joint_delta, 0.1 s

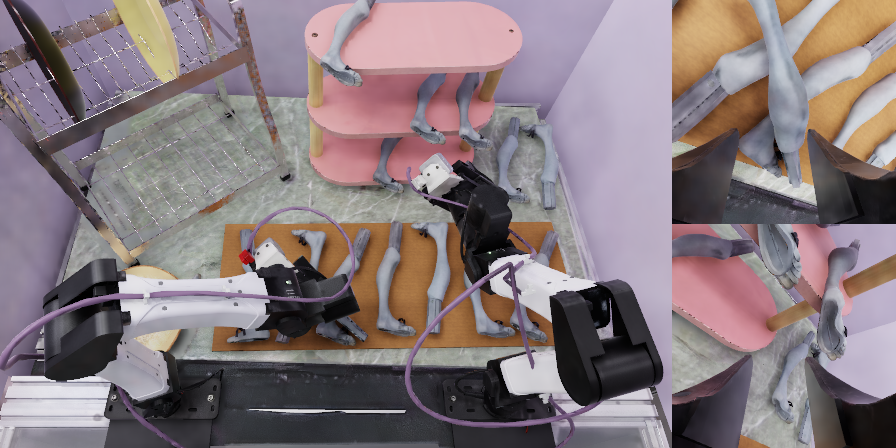R joints 14 77 28 41 5 -49, 400 -246 177, 98 15 -14, 21 -62 76, 44. L joints -72 85 55 -48 -35 -111, 159 39 89, 60 1 -80, 55 -73 40, 58. Camera -184 19 944, 52 -2 -86, 0 -100 3

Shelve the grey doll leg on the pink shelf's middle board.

R500500500500500500501 L489482472554476499501
